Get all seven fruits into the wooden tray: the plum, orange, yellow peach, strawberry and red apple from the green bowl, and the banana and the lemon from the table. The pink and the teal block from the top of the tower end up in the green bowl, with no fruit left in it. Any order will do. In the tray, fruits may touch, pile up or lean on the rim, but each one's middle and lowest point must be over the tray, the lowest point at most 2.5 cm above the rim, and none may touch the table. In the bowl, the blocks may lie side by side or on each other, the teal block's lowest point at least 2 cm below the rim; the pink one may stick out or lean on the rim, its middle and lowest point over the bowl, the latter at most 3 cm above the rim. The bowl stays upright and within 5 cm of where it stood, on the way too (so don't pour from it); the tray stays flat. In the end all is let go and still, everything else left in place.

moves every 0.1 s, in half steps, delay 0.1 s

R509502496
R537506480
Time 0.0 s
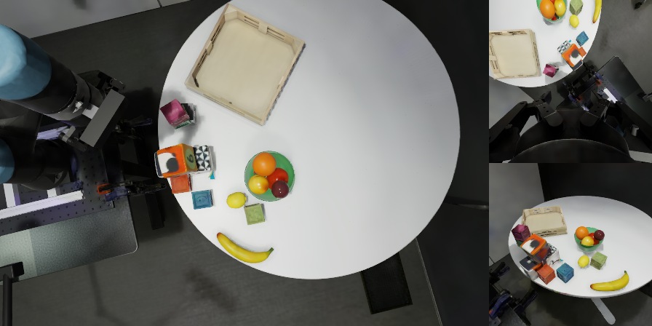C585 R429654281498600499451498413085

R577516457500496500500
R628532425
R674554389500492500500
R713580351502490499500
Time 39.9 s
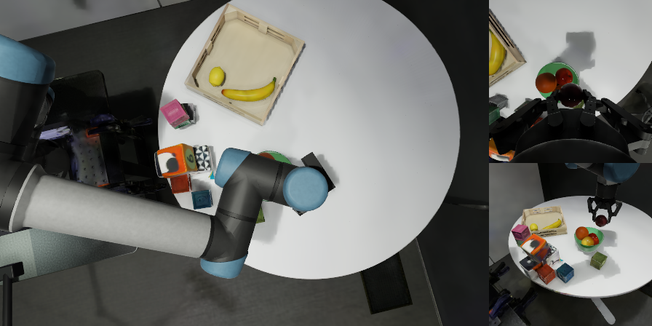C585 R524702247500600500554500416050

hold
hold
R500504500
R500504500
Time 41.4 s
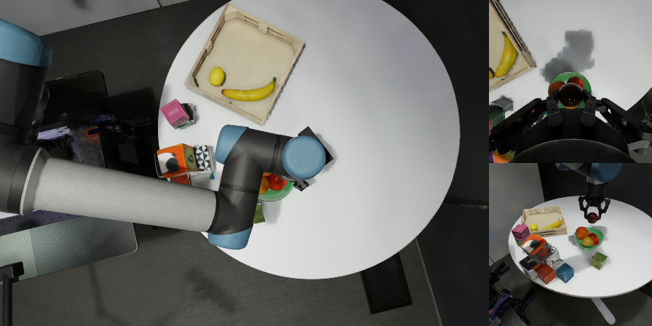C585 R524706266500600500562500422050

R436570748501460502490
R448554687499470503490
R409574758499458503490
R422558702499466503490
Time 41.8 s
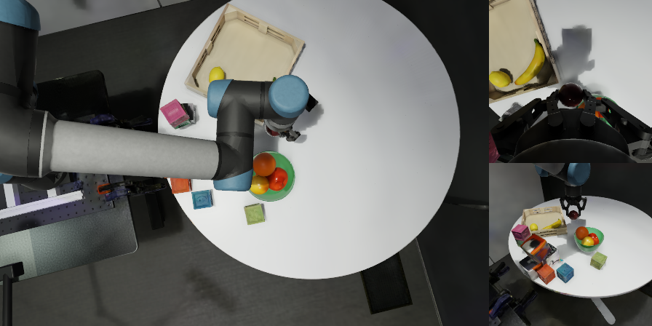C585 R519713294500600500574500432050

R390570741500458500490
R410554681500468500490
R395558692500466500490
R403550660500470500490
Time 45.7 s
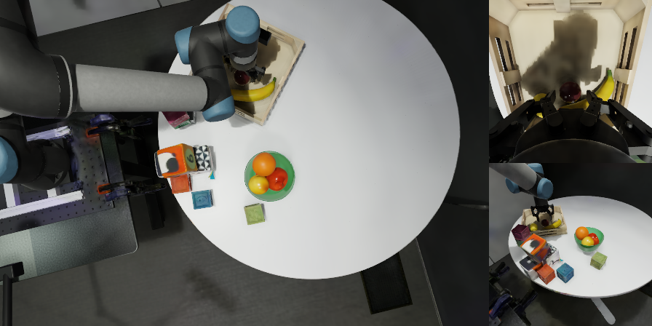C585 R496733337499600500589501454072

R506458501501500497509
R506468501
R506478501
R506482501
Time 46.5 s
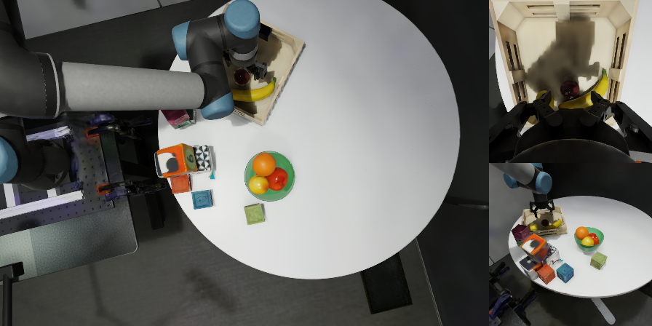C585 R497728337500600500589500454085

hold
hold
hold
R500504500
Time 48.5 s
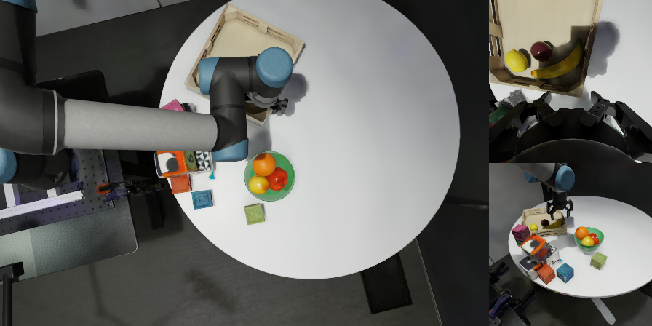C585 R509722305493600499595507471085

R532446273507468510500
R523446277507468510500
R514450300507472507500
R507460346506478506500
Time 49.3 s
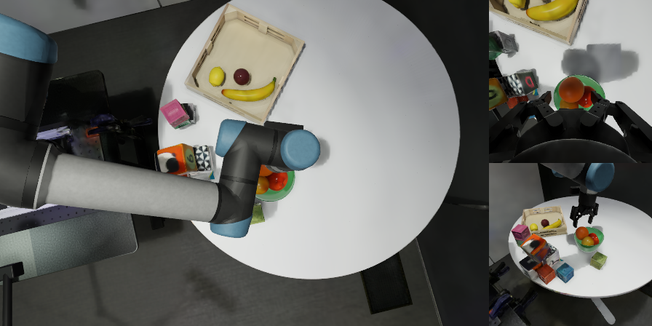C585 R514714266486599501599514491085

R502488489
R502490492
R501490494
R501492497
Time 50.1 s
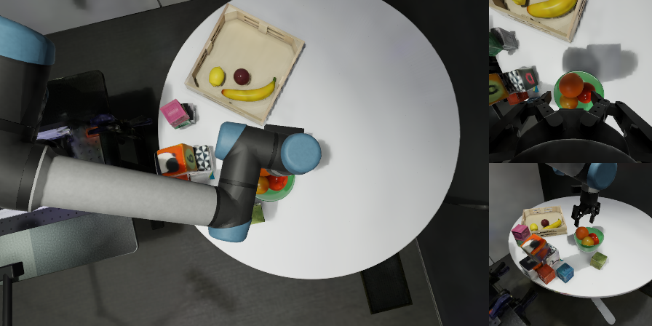C585 R514712264486599501599514492085

R498504501
R498504501
R498504501
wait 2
R499514506
R498526508
R498534511
R497544509
R494548509
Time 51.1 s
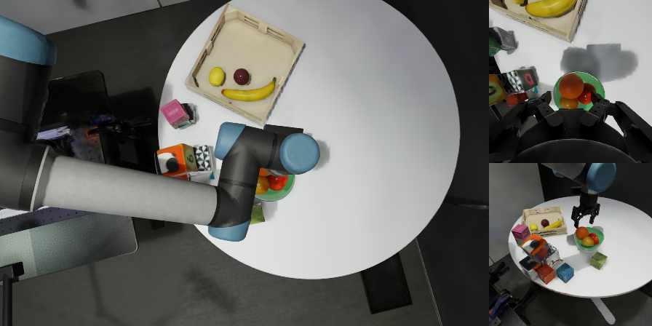C585 R514714264486599501599514492085

R493552507
R493554507
R494550506
R494546506
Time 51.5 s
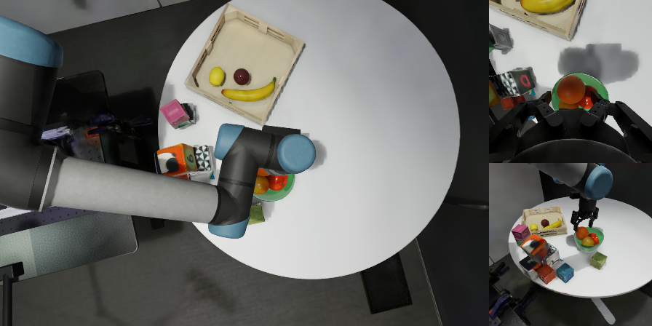C585 R513719264487599501599513491085

R494542506
R496536505
R496530505
R496524505501500502460
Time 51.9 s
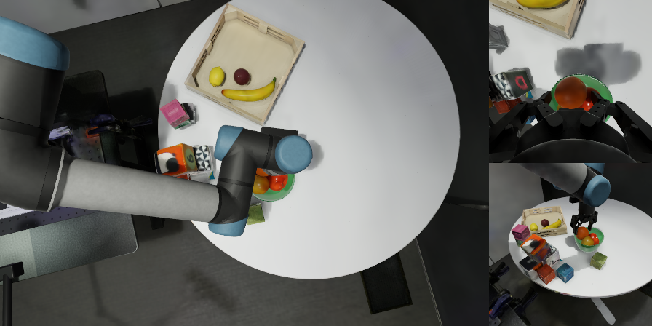C585 R513724264487599501599513491085

R496518505501500502460
R498514504501500502460
R498510504
R498508504501500502460
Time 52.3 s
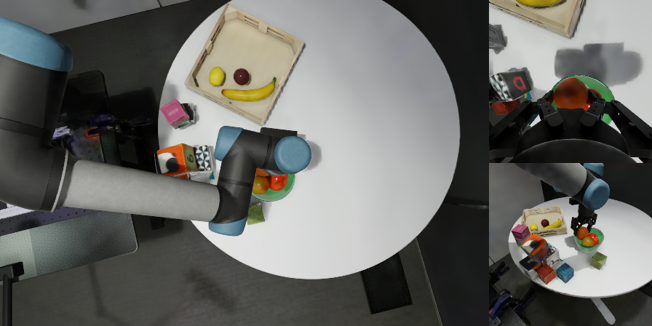C585 R513726265486599501599514491070

R496502505501500502460
R496490505501500502460
R498478504501500502460
R498466504500500500460
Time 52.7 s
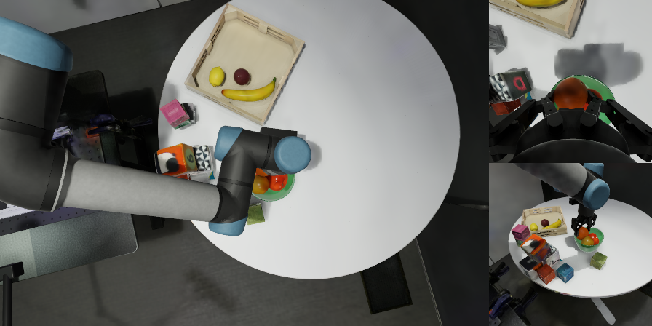C585 R512725265486599501599514491064

R499456503
R502450503
R502446503
R504444502
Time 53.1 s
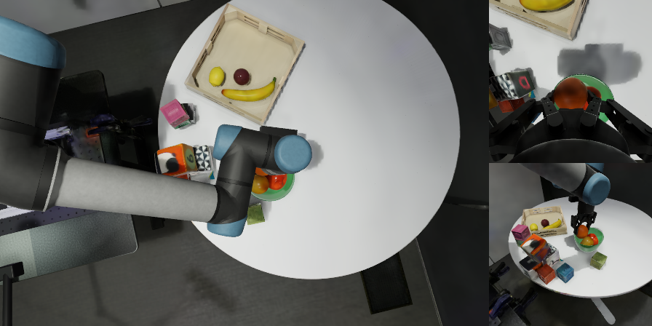C585 R512722265486599501599514491064

R504444502
R504442502
R504442502
R504454502
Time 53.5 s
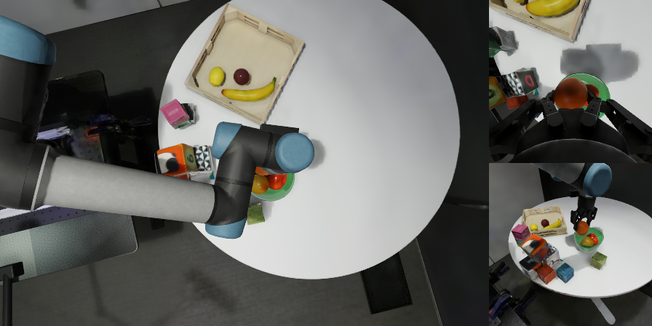C585 R512716265486599501599514491064

R504466502
R504478502
R504486502
R504490502
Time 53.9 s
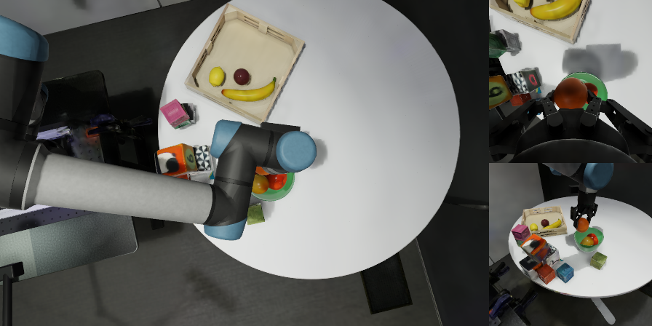C585 R512712265486599501599514491064

R504494502
hold
hold
hold
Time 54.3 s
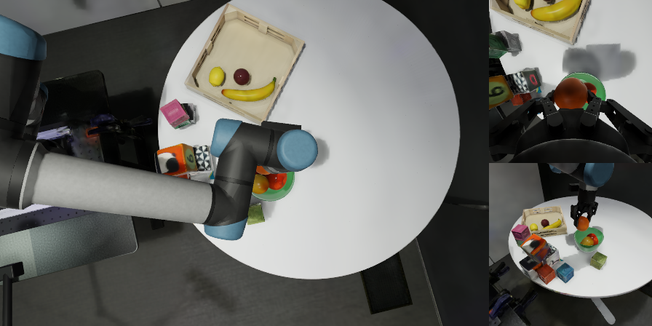C585 R512710265486599501599514491064

R500504500
R499504498
R499504498
R499504498
R497504499
R497504499
R498508526
R495514593499500498490
R487524688497500492490
R466534791497500488490
R465530758498500489490
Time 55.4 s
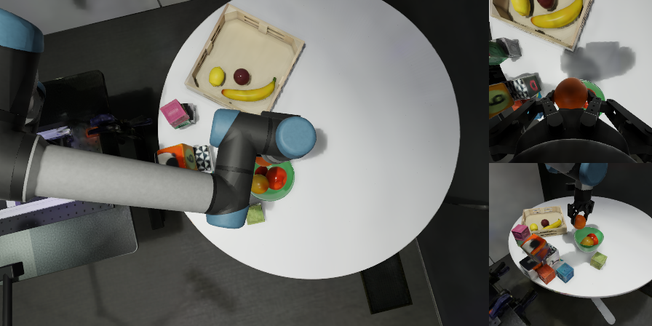C585 R512712275488599500599512491064

R469522697497500492490
R443524737498500489490
R410528788499500488490
R416524747499500488490
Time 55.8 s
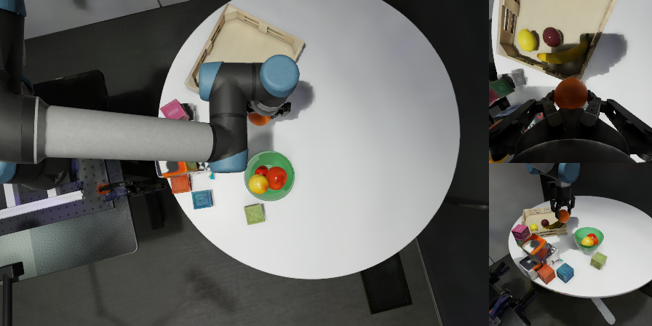C585 R508715304492600499599508491064

R432518689502500492490
R411520700503500491490
R397518705503500491490
R400516691503500491490
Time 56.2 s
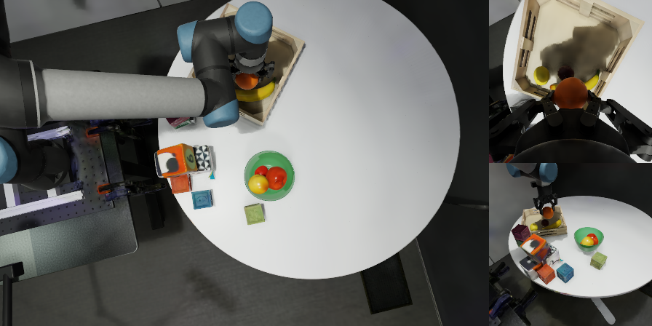C585 R498718331496600499600504491064

R420510646503500493490
R446504592
R469500550
R484498526
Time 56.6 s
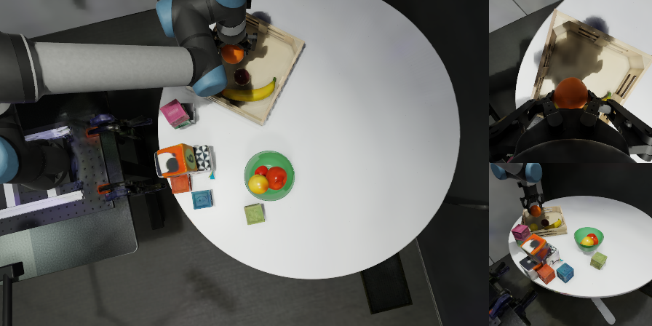C585 R489720350499600499600501491064

R492496513
R496496508
R498496504
R499496503
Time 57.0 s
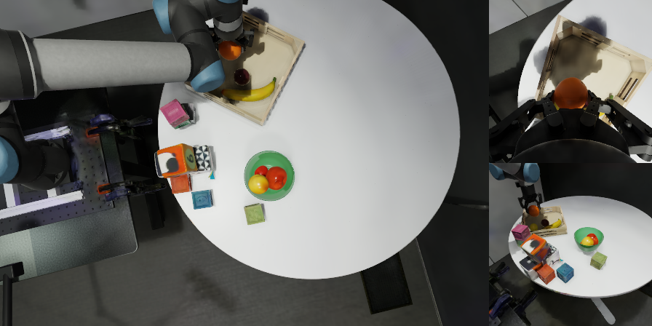C585 R487720352500600500600500491064

hold
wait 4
R501512497
R501524497
R502536496
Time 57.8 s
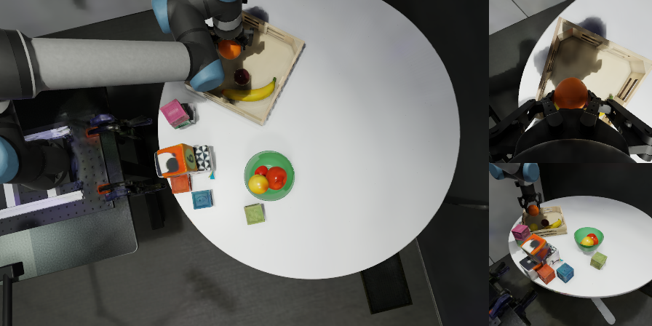C585 R487720353500600500600500491064

R502548496
R501546497
R499548496
R499550496
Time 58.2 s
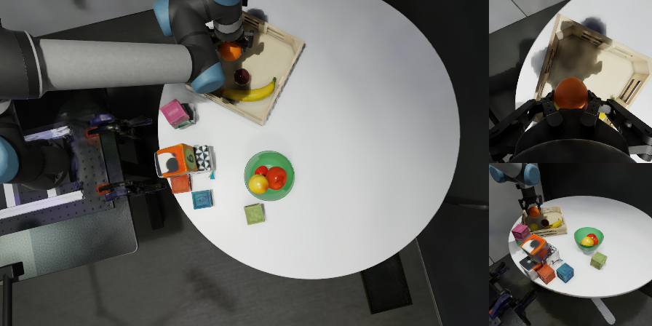C585 R487723353500600500600500491064

R501554494
R501556494
R500550493
R498546494
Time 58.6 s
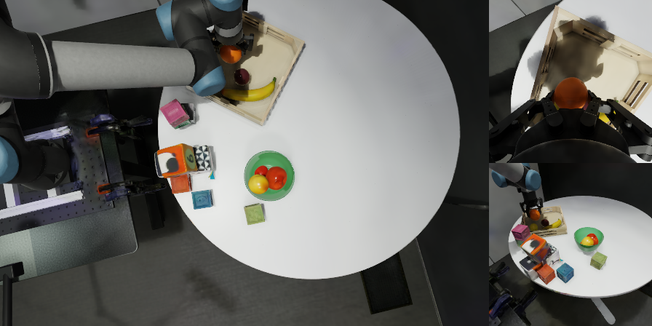C585 R487728353500600500600500491064

R498542494
R499536496
R499534496
R499528496498500501521
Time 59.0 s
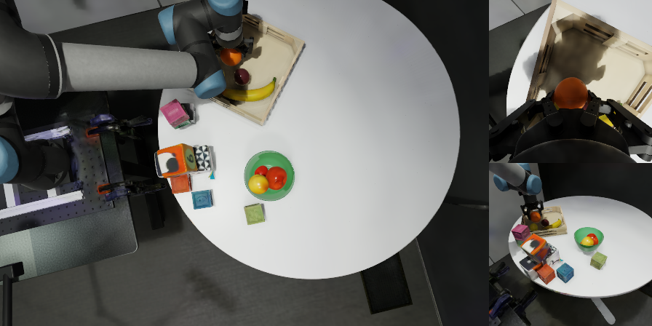C585 R487732352500600500600500491064

R499522496498500501521
R499518496498500501521
R499514496498500501521
R499500496500500500521
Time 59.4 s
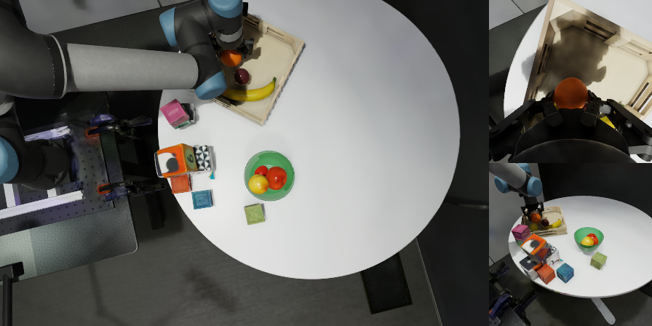C585 R487734352500600500600500491072

R498486497500500500506
R498472497
R499468498
R501460497500500500492
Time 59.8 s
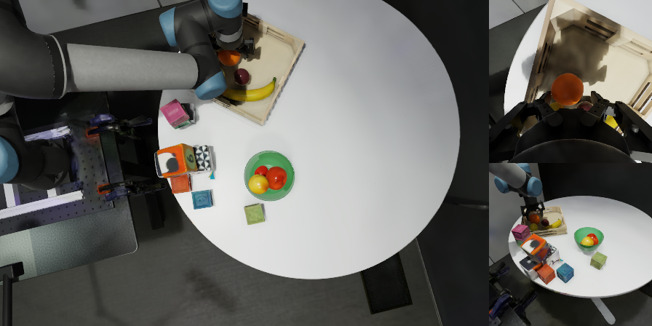C585 R487734352500600500600500492085

R502454499500500500492
R503448498500500500492
R504452499
R504462499
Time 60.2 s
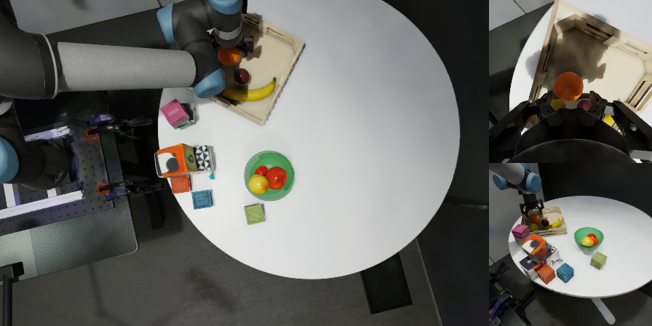C585 R487730352499600500600501492078

R504472499
R504480499
R504484499
R504488499
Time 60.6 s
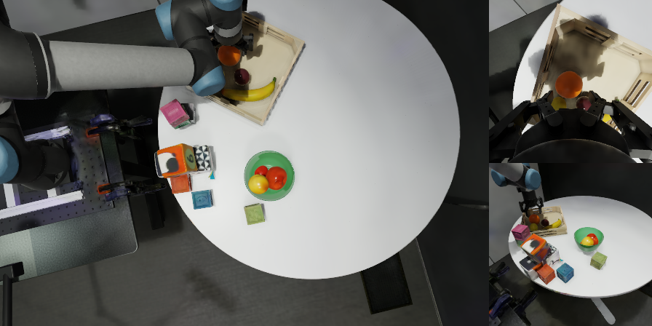C585 R487727352499600500600501492077

R504492499
R503496501
hold
hold
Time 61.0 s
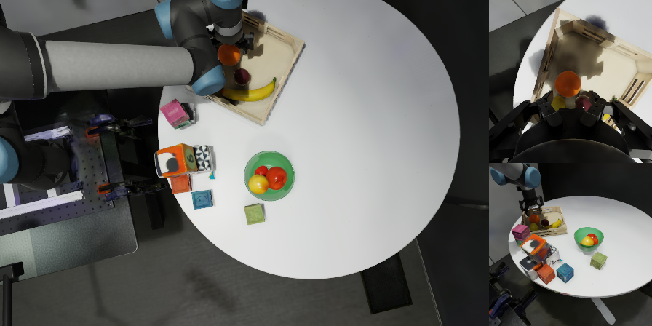C585 R487725352500600500600500492077

hold
R500504500
R500504500
R500504500
hold
R500504500
R500504500
R514502474498508501500
R549494409494526499500
R595484308489554498500
R585484319491550497500
R610472230485574496500
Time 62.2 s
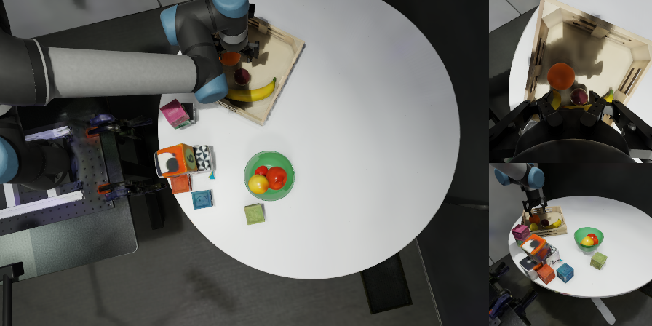C585 R492725343500600498598500482077

R582474285488558496500
R589464200484578494500
R564470263487560495500
R559462192482578495500
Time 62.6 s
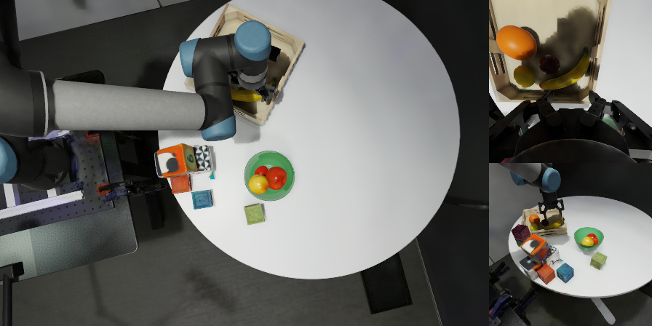C585 R504723314500600492590496456077

R540468260486560497500
R528462213483572497500
R516468284488556496500
R504466268486560497500
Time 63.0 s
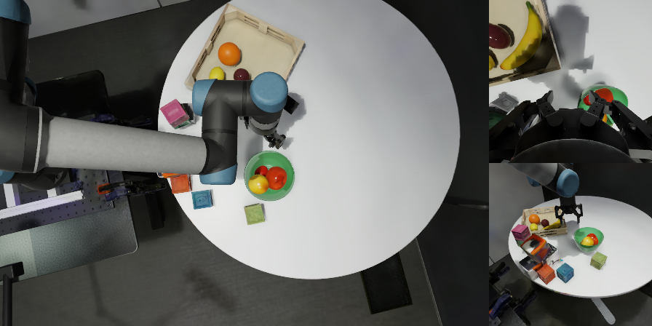C585 R510720281498599486574492434077

R497470304488550496500
R495476354492538498500
R495482404494524499500
R497486446497514499500
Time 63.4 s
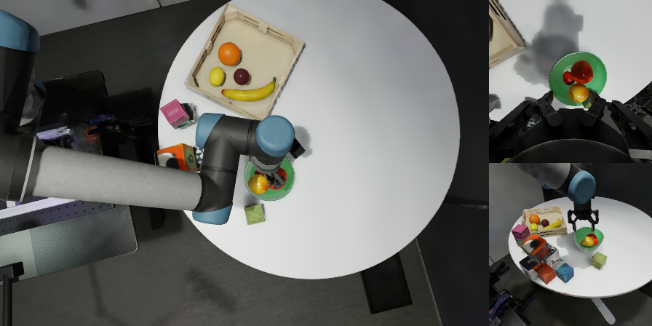C585 R510717258496598482559488420077

R499488474499506498500
R499490488
R499490496
R499492498
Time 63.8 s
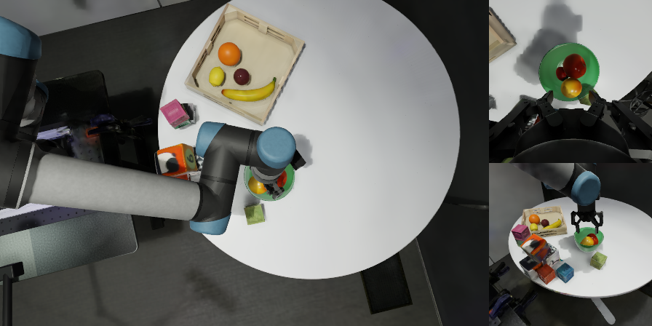C585 R510716253495598481555487418077

R500496500
hold
hold
hold
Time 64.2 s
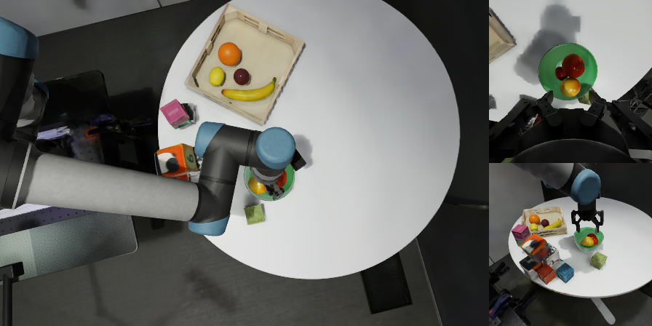C585 R510715253496598481555486418077

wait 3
R500514500
R500526500
R502538499
R502536499
R501542497
R498544494
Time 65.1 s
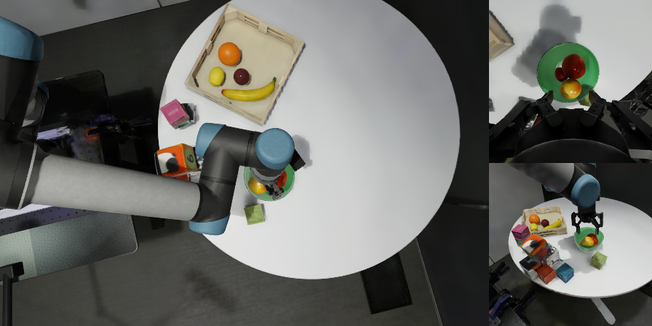C585 R510718252496598481555486418077

R497548492
R496552491
R496550491
R496546491
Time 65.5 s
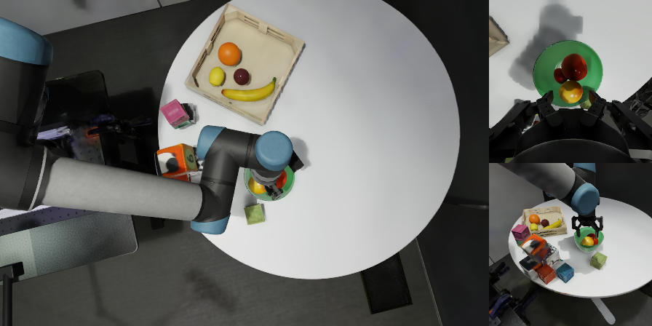C585 R510723252496598481555486418077

R497542492
R497536492
R498530494
R498524494501500502460
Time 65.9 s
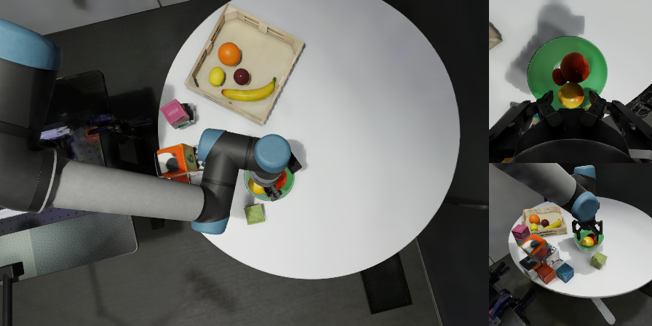C585 R510727251496598481555486418077

R498518497501500502460
R498514497501500502460
R499510498
R499510498498500501460
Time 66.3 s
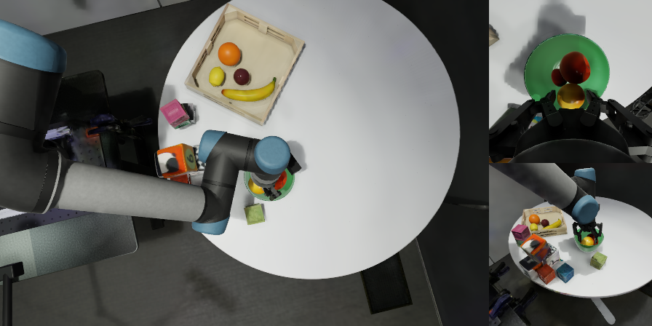C585 R510729251496598481555486418062

R499508498498500501460
R499494498500500500460
R498482501500500500460
R498470501
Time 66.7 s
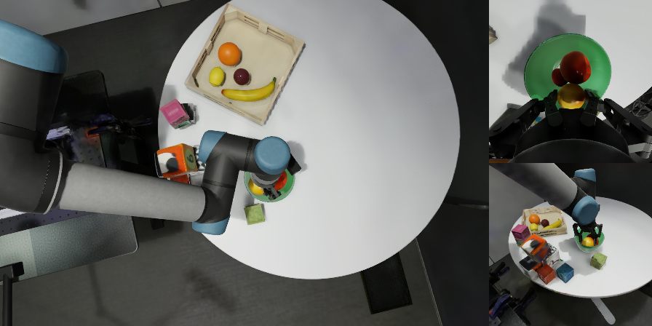C585 R510729250496598481555486418058

R498458501
R500450500
R502444499
R504446499
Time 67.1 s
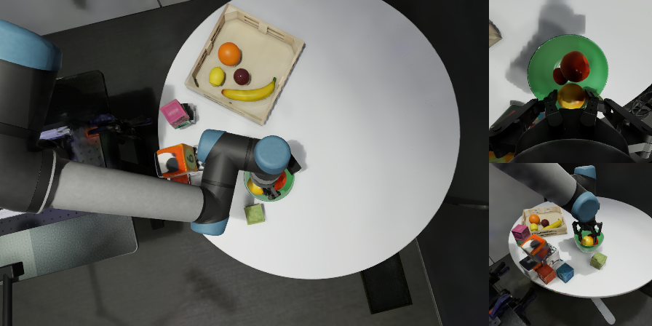C585 R509726251495598481555487418058

R504444499
R504442499
R504440499
R504438499
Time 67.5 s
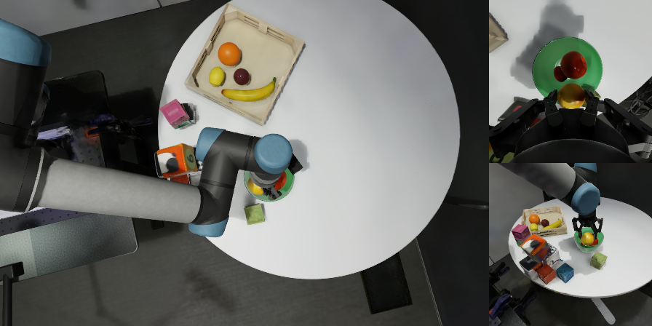C585 R509721251495598481555487418058

R504438499
R504438499
R504442499
R504454499
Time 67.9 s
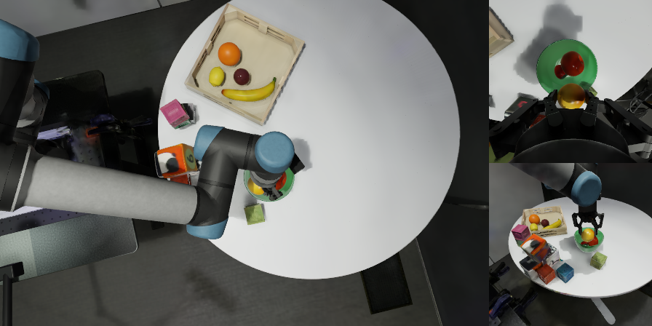C585 R509715251495598481555487418058

R504466499
R504476499
R504482499
R504486499
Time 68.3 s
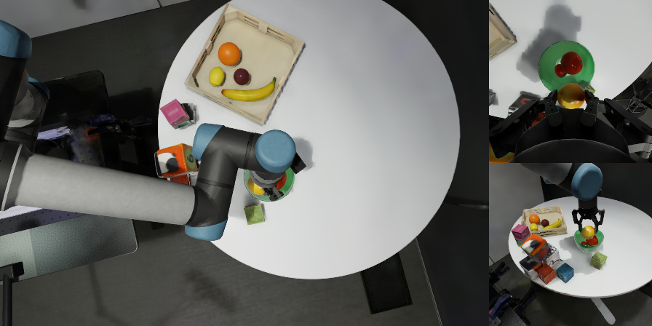C585 R509712251495598481555487418058

R504490499
R503496501
hold
hold
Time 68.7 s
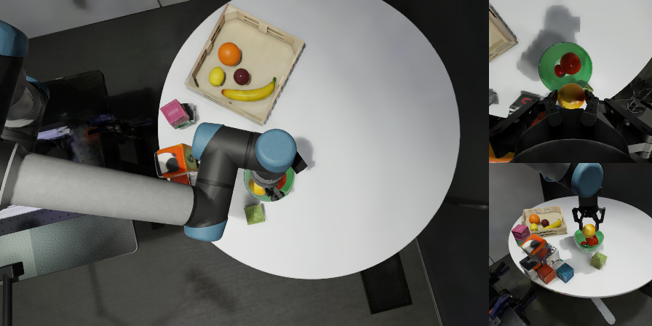C585 R510710250496598481555486418058

R500504500
R500504500
R500504500
R500504500
R498504501
R498504501
R498504501
R505508525501498502490
R522516596504488499490
R540528702509476499490
R547540826515460497490
R539534790513464498490
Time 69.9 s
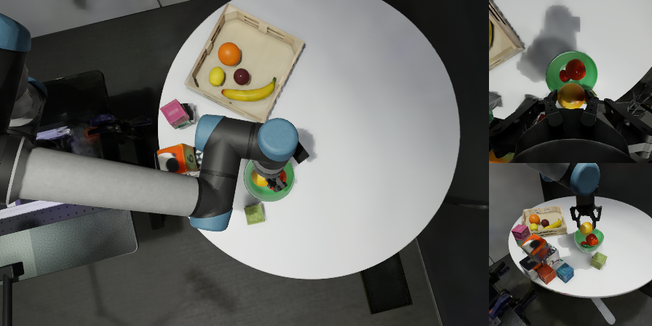C585 R512711260497598482558487420058

R523526723511472498490
R504532785513466501490
R498526719510474500490
R472538823514462500490
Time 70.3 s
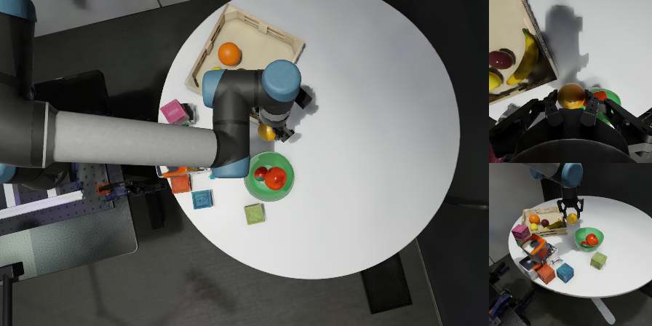C585 R516715293500599487569491428058

R472530758513470501490
R438540832516460502490
R445530757511470502490
R413536800512464504490
